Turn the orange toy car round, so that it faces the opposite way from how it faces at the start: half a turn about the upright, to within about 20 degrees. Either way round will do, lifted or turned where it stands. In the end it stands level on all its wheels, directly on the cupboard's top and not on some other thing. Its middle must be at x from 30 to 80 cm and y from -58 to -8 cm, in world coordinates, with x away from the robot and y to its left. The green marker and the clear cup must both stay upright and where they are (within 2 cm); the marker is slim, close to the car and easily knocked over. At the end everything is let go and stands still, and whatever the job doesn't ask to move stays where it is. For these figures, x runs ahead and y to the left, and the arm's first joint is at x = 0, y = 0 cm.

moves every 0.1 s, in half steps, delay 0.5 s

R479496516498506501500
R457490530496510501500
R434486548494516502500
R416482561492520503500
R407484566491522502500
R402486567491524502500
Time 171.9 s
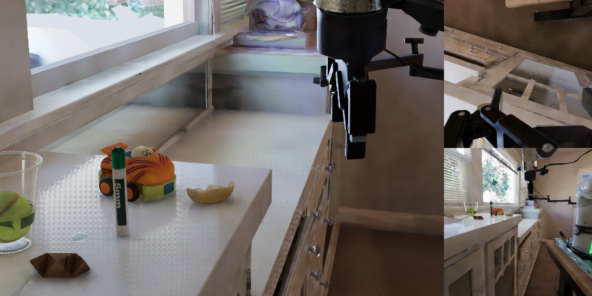C517 R540562437507597523503523403088e649473400

R401488568491524502500
R400488566491524502500
R401488568492524503500
R401490568491524504500
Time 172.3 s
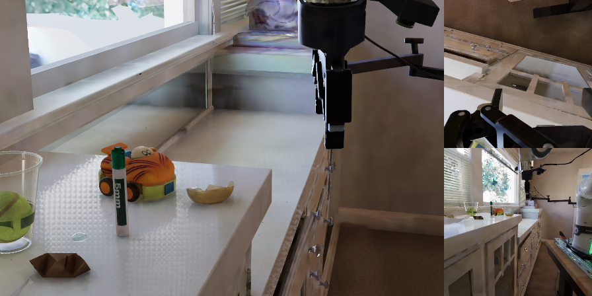C517 R533560442507597521498521402088e643470401

R402490567491524504500
R402492567491524504500
R401494568494524505500
R402496567494522505500
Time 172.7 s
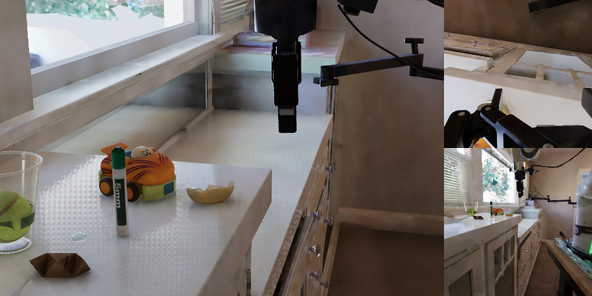C517 R522559451508598517488518402088e628466404

R404498568494522505500
R404498568492524503500
R404500568492524503500
R405500567492524503500
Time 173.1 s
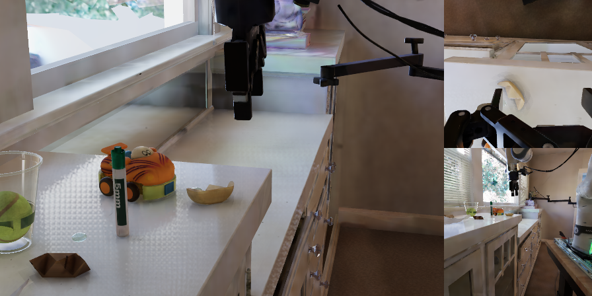C517 R510558459507599512478513403088e614466407

R405502567494522502500
R410502566494522502500
R410504566494522502500
R414504563492522503500
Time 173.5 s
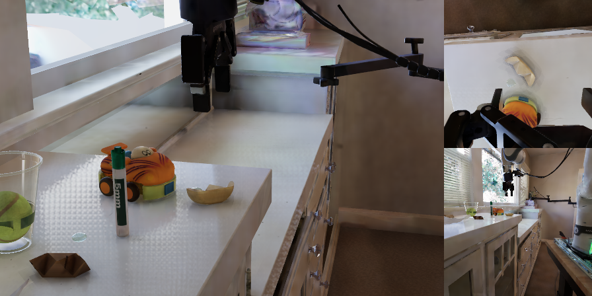C517 R497558468505600508468509406088e600467411

R421504558494520502500
R432502549494518502500
R440500540496516501500
R450496533496512501500
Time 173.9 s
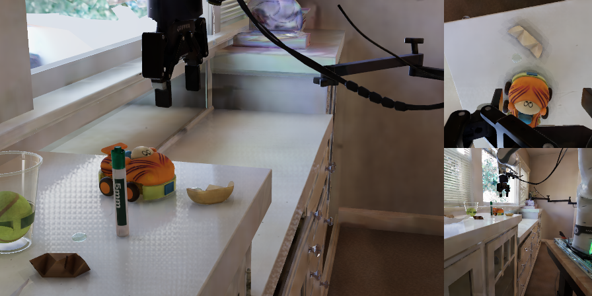C517 R485559477503600505459506409088e587472415

R459494526496510501500
R467494523496510501500
R472494519496510501500
R475494517496508501500
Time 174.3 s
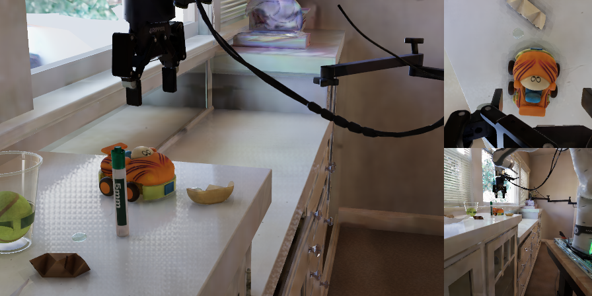C517 R475561484501600503452503412088e576478419

R475494517496508501500
R477496515497508500500
R480496513497506500500
R484494509497506500500
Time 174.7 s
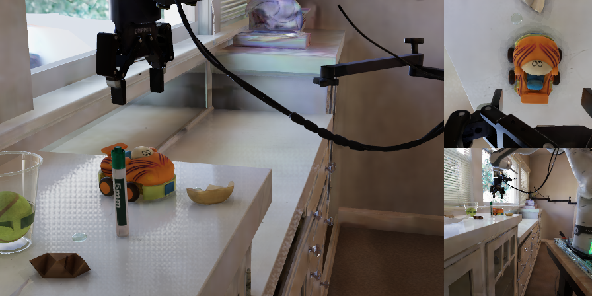C517 R470562488501600502448502415088e570482422

R489494506
R492492503
R495492504
R497492502
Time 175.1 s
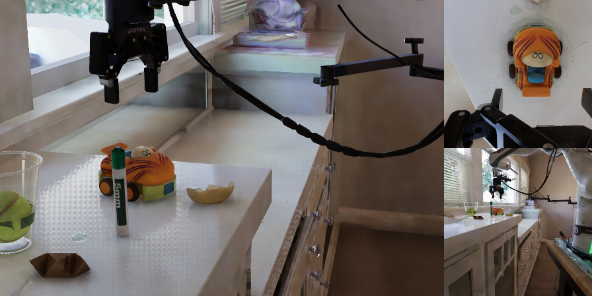C517 R468562490500600501447501415088e568484423

R497494502
R497496502
hold
hold
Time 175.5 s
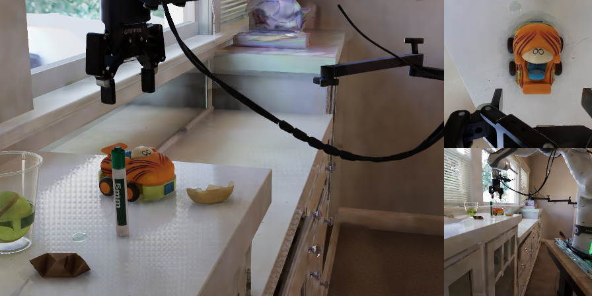C517 R467562490501600501446501416088e566486424

hold
hold
hold
hold
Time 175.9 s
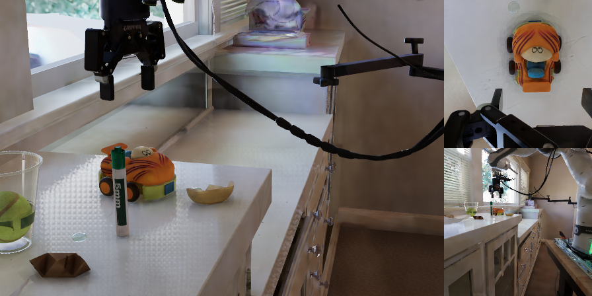C517 R466561491500600500445500417088e566486424

hold
R498528494500498500500
R493558490500496500500
R492572489500494500500
R490590490501494502500
R494590492502494503500
R497582492501494504500
R500556493501494504500
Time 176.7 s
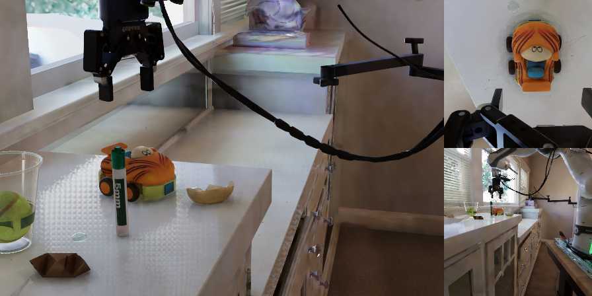C517 R466562491501600500444500417088e565487424

R500544493501494504500
R500536493501494504500
R497536492502494506500
R497536492501494504500
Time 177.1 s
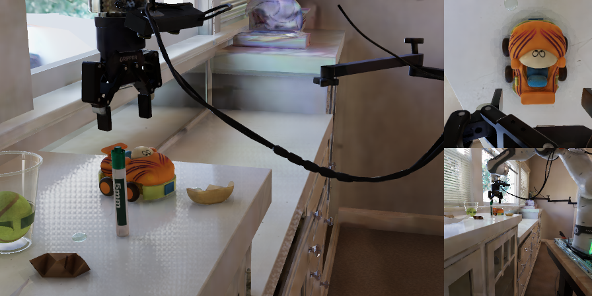C517 R465574490502600499445501417088e563489425

R498534491501494504500
R500530493501494504500
R498528494501494504500
R498526494501494504500
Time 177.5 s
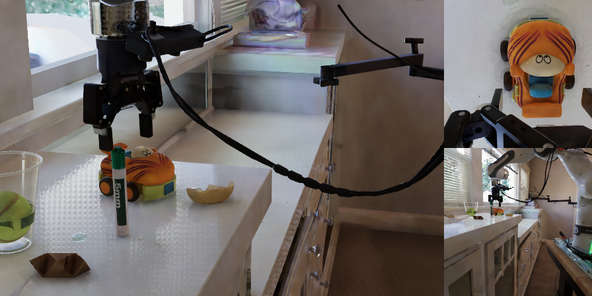C517 R465581490502600499445500417088e562490425

R498524494501494504500
R498520494501494504500
R498514494501494504500
R498510494502494506500
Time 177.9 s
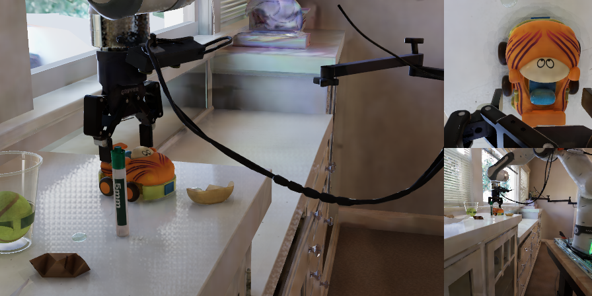C517 R465585490502600499444500417088e561491425

R498506494502494506500
R500506493501494504500
R501504492501494504500
R501502492501494504500
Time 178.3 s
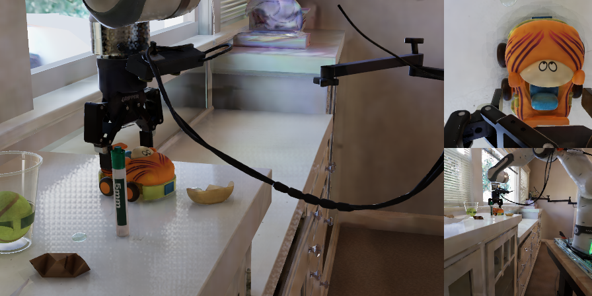C517 R465587490502600499444500417088e561492426

R502500493
R505496494
R506492495
R505494496
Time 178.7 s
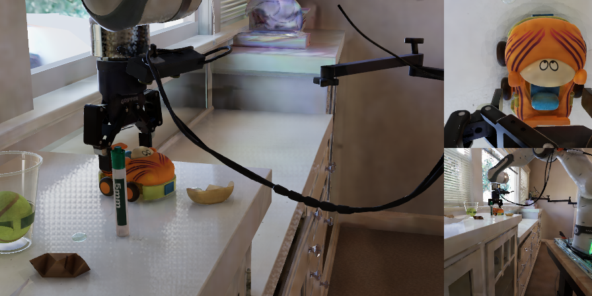C517 R465588490501600500445500416088e561491425

R502496499
hold
hold
R497504502
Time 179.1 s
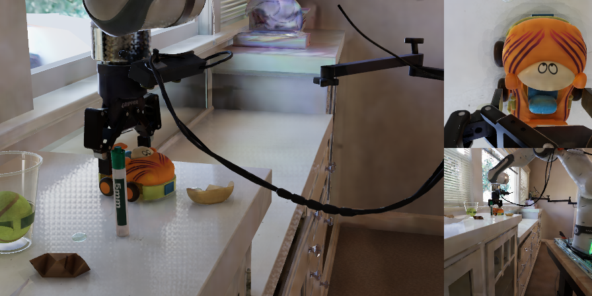C517 R465589489500600500447500415088e561491425

R498504504
R498502504
R498502504
R498502504
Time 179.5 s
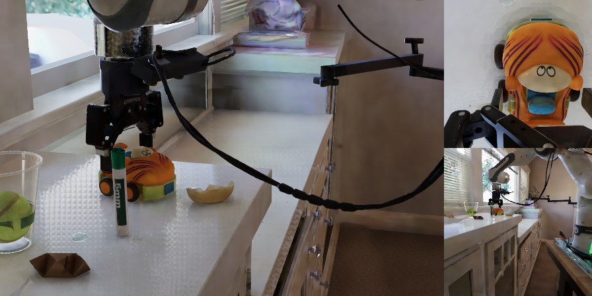C517 R465588489499600500447499415088e562490425

R498502504
R498502504
R498502504
R498502504
R498502504
R498502504
R497500502
hold
hold
R497498502
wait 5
